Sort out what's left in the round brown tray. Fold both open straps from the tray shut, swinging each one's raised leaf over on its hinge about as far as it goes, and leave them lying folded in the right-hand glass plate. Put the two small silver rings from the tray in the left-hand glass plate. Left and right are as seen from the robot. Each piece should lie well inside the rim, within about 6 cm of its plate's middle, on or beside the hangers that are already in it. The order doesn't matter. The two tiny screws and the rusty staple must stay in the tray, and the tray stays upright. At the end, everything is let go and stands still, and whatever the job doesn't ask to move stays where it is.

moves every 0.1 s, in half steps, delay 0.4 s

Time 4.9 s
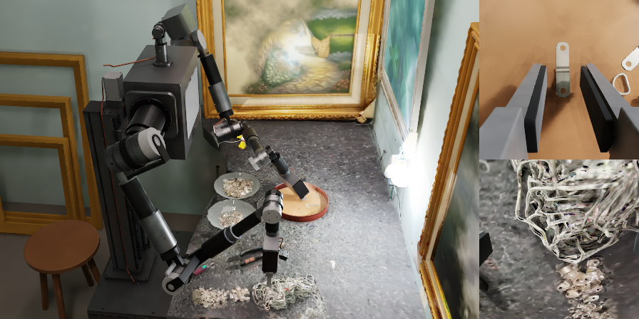C534 R522805535499600500489500401082e459790530 L560820649544586525549500413018e501778712

L500506500e477510490
L496508498
L498506500
L500504500
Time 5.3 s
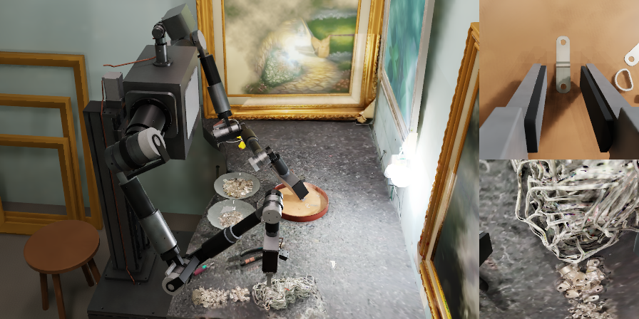C534 R522805535499600500489500401082e459790530 L561820649545586525549500413018e498779712

L500500500
hold
hold
hold
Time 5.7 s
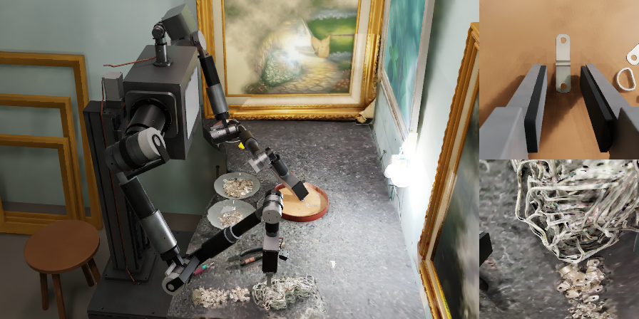C534 R522805535499600500489500401082e459790530 L561821649544586524549500413018e496780711

L500500500500500500482
L500500500500500500482
L500496500491500513494
L502492500485500528494
L504492502483500532494
L504492502481498530494
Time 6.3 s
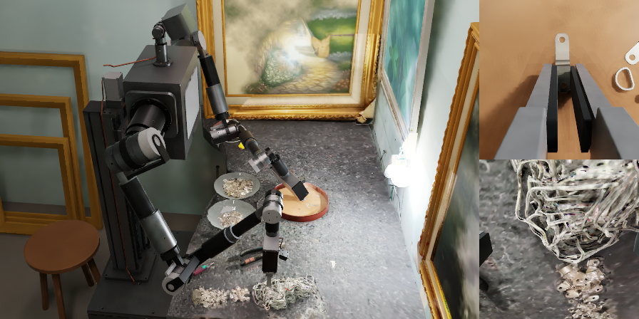C534 R522805535499600500489500401082e459790530 L561821649545586524549500413007e496779711

L504494502481498530494
L504496502483500532494e547476523
L504496502490500519494e550478531
L509496507492498515494
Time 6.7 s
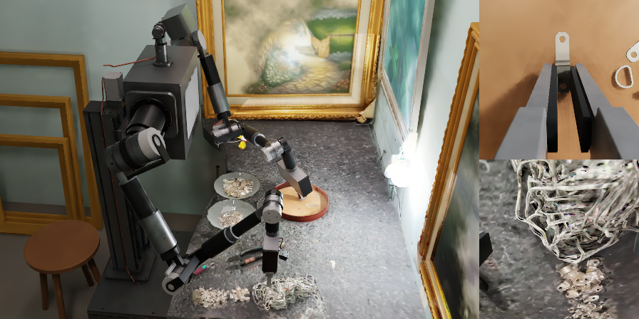C534 R522805535499600500489500401082e459790530 L560820649524596513549500413007e500777711

L502500504486500524494
L504498502490500517494e535480522
L504498502490498517494e541476530
L507498505488500523494
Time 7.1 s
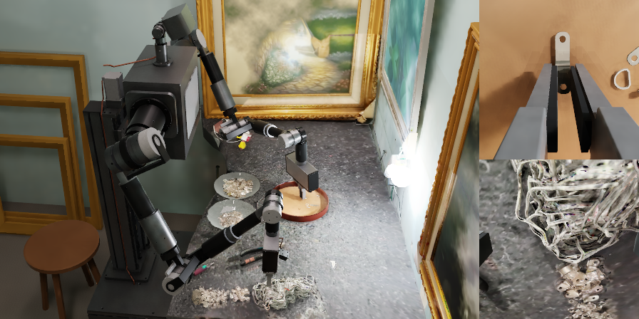C534 R522805535499600500489500401082e459790530 L560820649506600504549500413007e507774715

L507498505490500519494
L506500503490498517494
L504500502488500521494e535474524
L502500502488500521494e539470528
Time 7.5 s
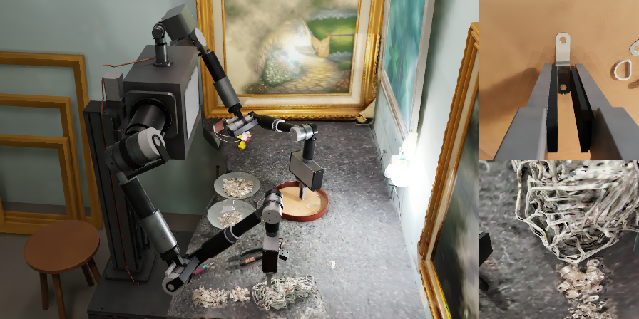C534 R522805535499600500489500401082e459790530 L560820650489599495548500412007e512770718

L507500507492498519494
L506502503490498519494
L504502502488500519494
L502500502493500511494e519482512
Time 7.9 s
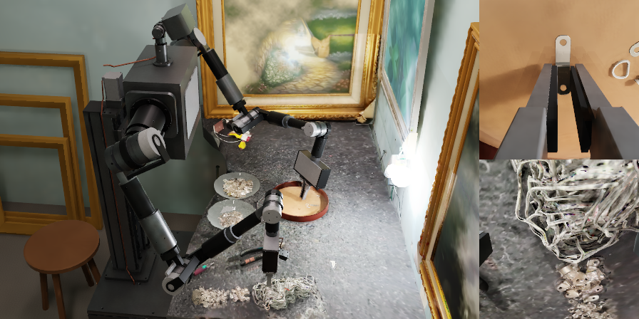C534 R522805535499600500489500401082e459790530 L561820650475596486549500413007e517766720

Le513488513
L502500504
hold
hold
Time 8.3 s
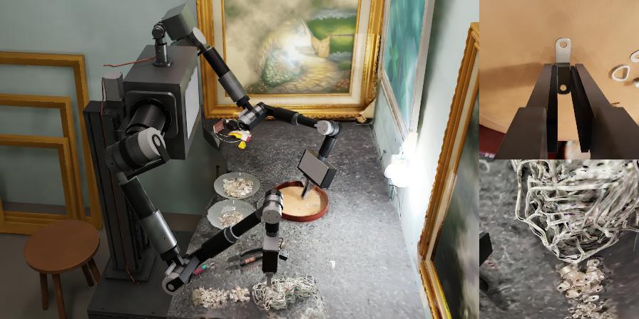C534 R522805535499600500489500401082e459790530 L561820649463591479549499413007e521762721

L500502500500500500514
L500500502500500500512
hold
hold
hold
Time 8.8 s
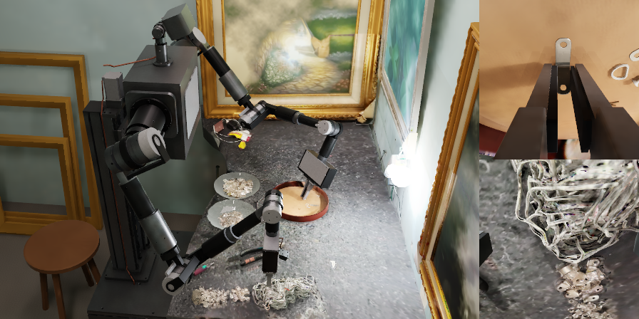C534 R522805535499600500489500401082e459790530 L561820650463591479549500413015e522761723

hold
L500500500509500487500
L500502500517500472500
L496502496519502468500
L496502498517502468500e498510516
L496502498517502468500e500506516
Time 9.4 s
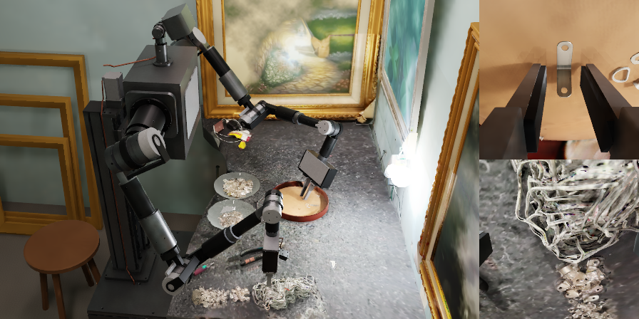C534 R522805535499600500489500401082e459790530 L562820651467593482550500413019e521762723

L498502504521502468500
L496502500519500468500
L496500498518500466500
L496500498519502468500
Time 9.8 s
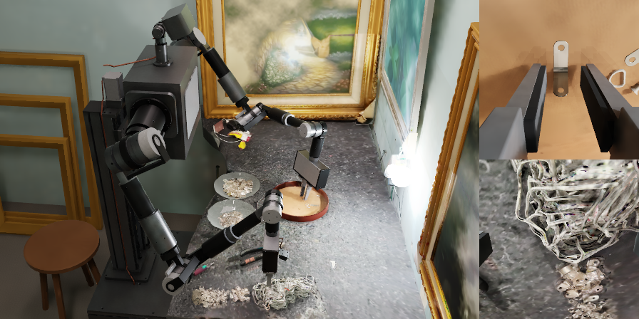C534 R522805535499600500489500401082e459790530 L562820650491599495549500413019e519765724

L498500498519502468500e467526473
L498500498519502468500e456532467
L489504495517502470500
L494502497517500468500
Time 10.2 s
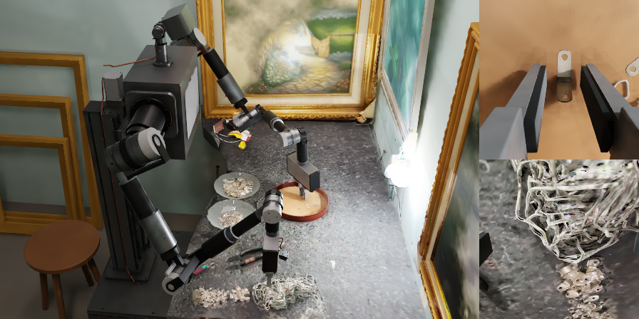C534 R522805535499600500489500401082e459790530 L562820650516598509549500413019e517767723

L496500498519500468500e446532466
L496500498512502483500e453528473
L487506495
hold
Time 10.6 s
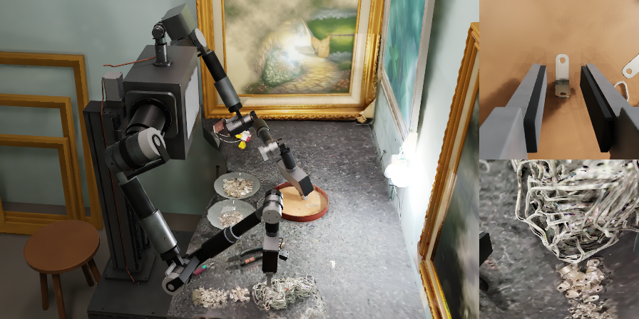C534 R522805535499600500489500401082e459790530 L562819650540589522549500413019e511772718

hold
L498500498
L494500497
L494500499500500500481e477514492
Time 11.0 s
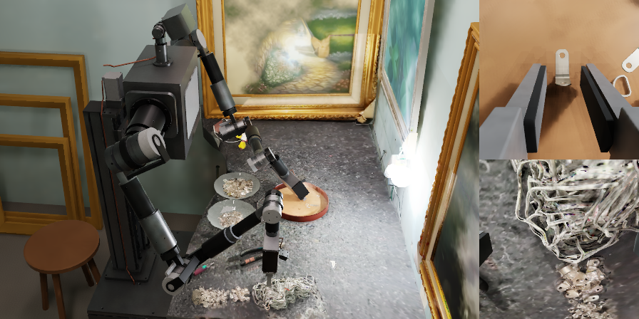C534 R522805535499600500489500401082e459790530 L561820650547585526548500413019e505775714

L498500500500500500481e477514492
L496504498498498502494
L498502500500500500494
L498500500500500500494
L500500500492500515494
L502498500483500528494
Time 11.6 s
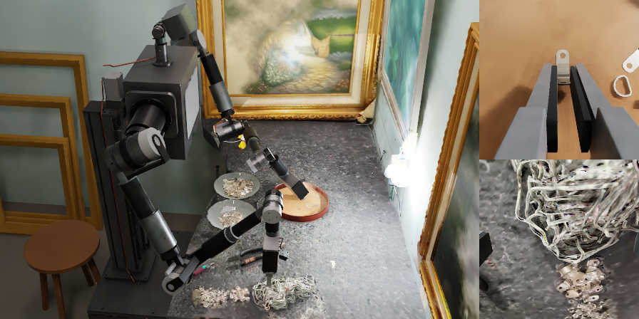C534 R522805535499600500489500401082e459790530 L561819650547584526549500413007e503776713

L504496504481498532494
L504496504481498532494
L504498502481500532494
L504498502481500532494
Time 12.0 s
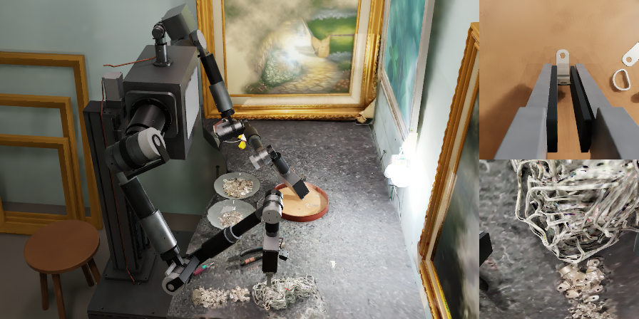C534 R522805535499600500489500401082e459790530 L561819649538590521548500413007e503776714

L506498503481498532494
L506500501481498532494e538474520
L504500502481498532494e545470527
L509500507483500532494
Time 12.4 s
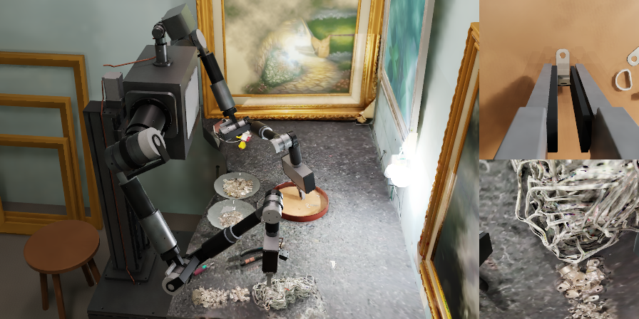C534 R522805535499600500489500401082e459790530 L561819650514599508548501412007e507774715

L509502505483500532494
L506502503483498532494
L504504504483498532494e541464522
L504504504481498532494e545458523
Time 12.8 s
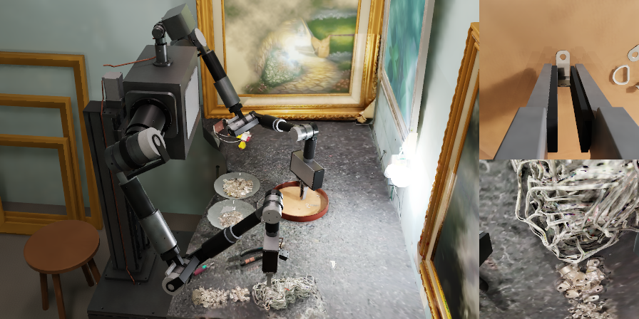C534 R522805535499600500489500401082e459790530 L561820650488599494548501412007e513769718

L509502509492498517494
L505502506
L500502502500500500514
L500500500500500500512e507494509
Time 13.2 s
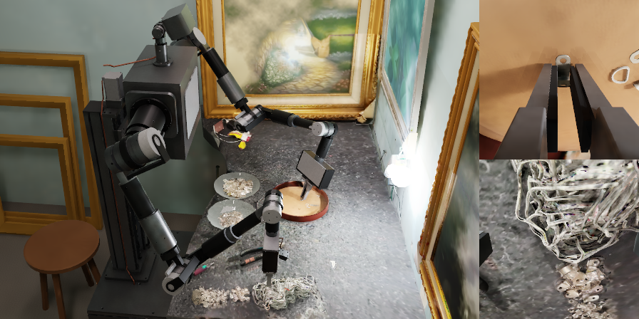C534 R522805535499600500489500401082e459790530 L561820650465592481548500412007e519764720

Le507494507
hold
hold
hold
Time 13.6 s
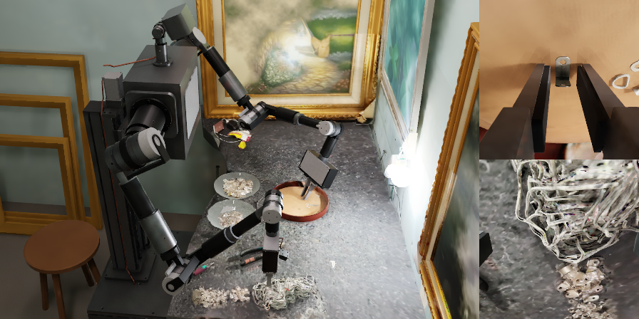C534 R522805535499600500489500401082e459790530 L562821650463591480549500413019e521761721

L500494500509500487500
L500488500515500472500
L498486498516502466500
L498488500518502466500e502506520
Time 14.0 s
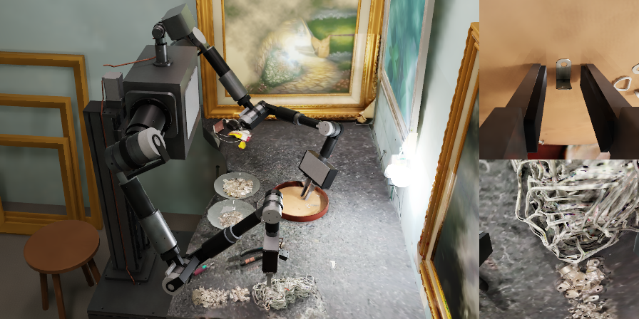C534 R522805535499600500489500401082e459790530 L562821651463591480549501413019e521762722

L498486498518502466500e508498515
L500486502520502466500
L496492500512502483500
L496498498
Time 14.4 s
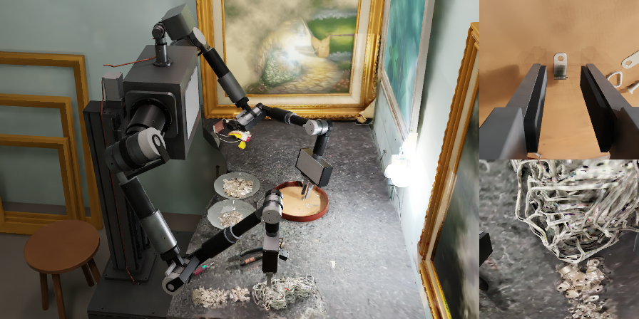C534 R522805535499600500489500401082e459790530 L562818651485599492550500413019e520764723

hold
hold
hold
hold
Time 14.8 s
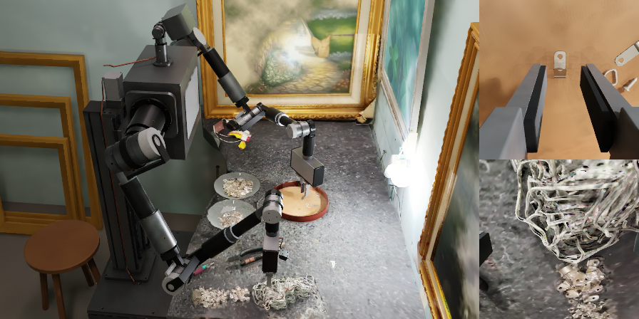C534 R522805535499600500489500401082e459790530 L563816651500600501549501413019e520764724

L496502498500500500481
L492504497498500500481
L496506500
L502510504
L506510503
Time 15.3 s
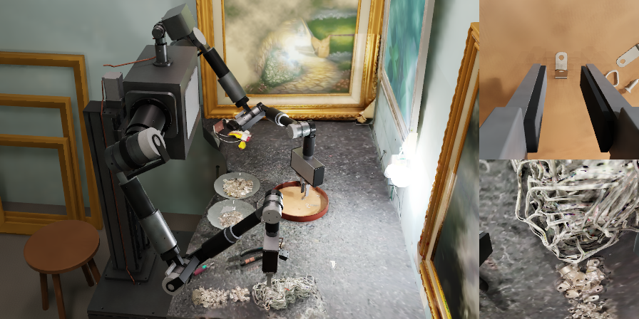C534 R522805535499600500489500401082e459790530 L563816651500600501549501413000e520764724

L509506505
L506506503
L504508504
L504512504
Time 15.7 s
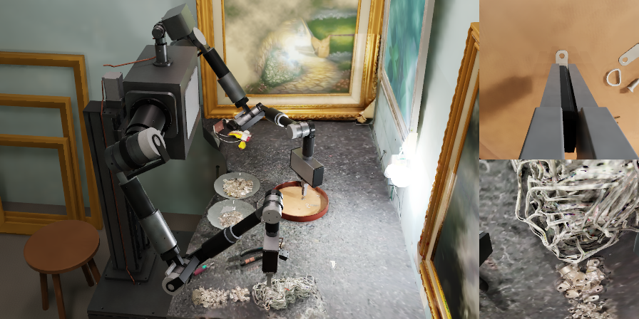C534 R522805535499600500489500401082e459790530 L562817651500600500549500413000e520765725

L502514502
L502508502
L500508500
L498510500
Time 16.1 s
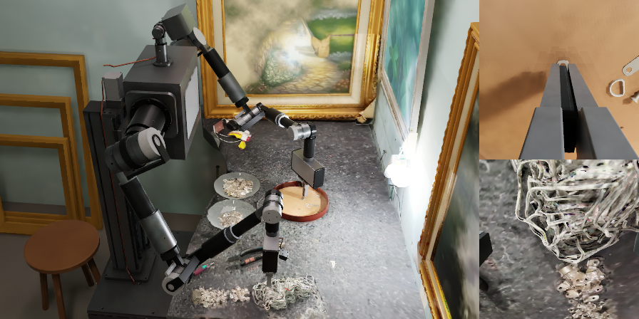C534 R522805535499600500489500401082e459790530 L564819651500600500549500413000e520765725

L498512500
L500510500
L500506500e491508493
L498494500e493504493
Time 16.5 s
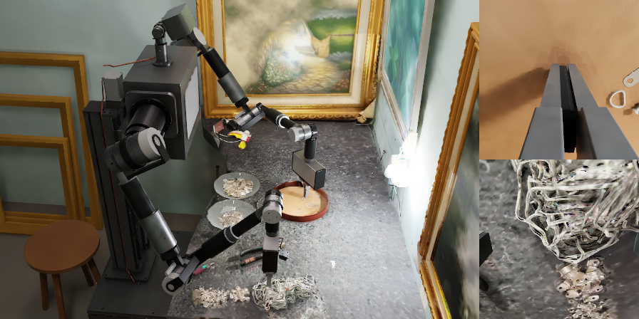C534 R522805535499600500489500401082e459790530 L564820652500600500549500413000e519766725

L496484498
L496486498
L496492496
L496496496500500500518
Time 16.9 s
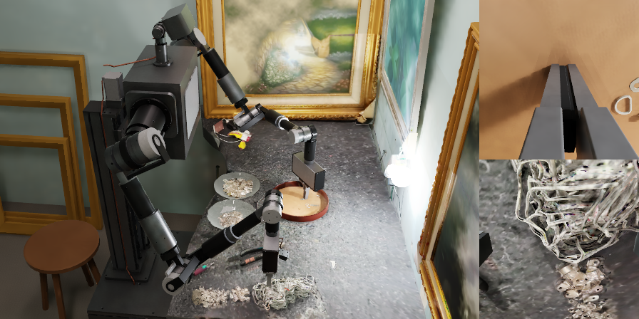C534 R522805535499600500489500401082e459790530 L564822652500600501549501413000e519766725

L496500496500500500518
L496500496500500500507
hold
hold
